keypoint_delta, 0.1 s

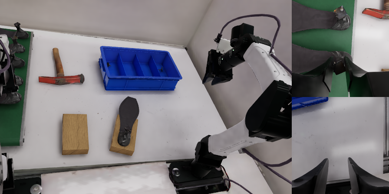R 414 510 667, -5 88 48, 100 0 10, 36. L -250 598 514, -14 67 73, 94 -15 31, 19. Camera 715, 22 69 69, 95 -30 0

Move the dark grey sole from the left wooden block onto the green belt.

R500500500495500500504500501 L500503501483504494519498506
